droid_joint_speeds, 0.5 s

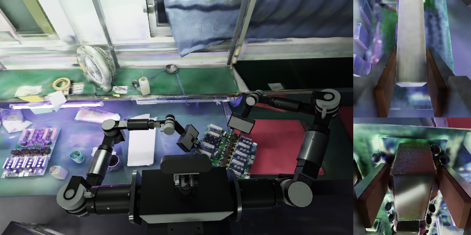R joints 19 61 -34 -88 128 72 72, 403 -352 114, -27 15 -95, -47 -88 0, 37. L joints 6 98 -2 -85 -107 55 33, 318 -120 117, -34 -60 -73, -88 48 1, 19. Camera -179 34 1245, 55 -1 -83, -4 -100 -1

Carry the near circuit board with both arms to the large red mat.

[0.00, -0.04, -0.01, 0.04, -0.04, 0.06, -0.18, 1.00, 0.06, 0.03, 0.03, -0.04, 0.12, -0.21, -0.18, 1.00]
